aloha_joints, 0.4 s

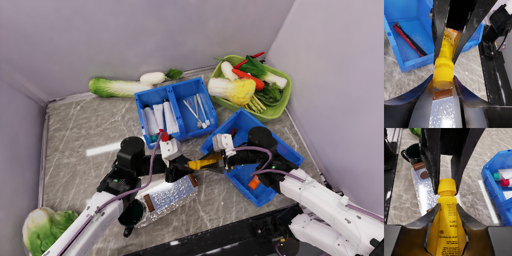R joints 19 74 36 19 -60 -14, 255 -66 188, 15 97 -17, 99 -16 -3, 24. L joints -34 93 57 10 58 5, 258 -30 189, -7 -97 -22, -96 1 28, 28. Camera 140 -4 758, 39 -10 -91, -25 -97 0
[-0.588, 1.630, 0.991, 0.170, 1.014, 0.096, 0.32, 0.333, 1.284, 0.621, 0.324, -1.049, -0.253, 0.28]

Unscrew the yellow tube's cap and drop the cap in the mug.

[-0.559, 1.684, 1.024, 0.161, 1.052, -0.477, 0.00, 0.322, 1.278, 0.617, 0.323, -1.073, -0.267, 0.00]
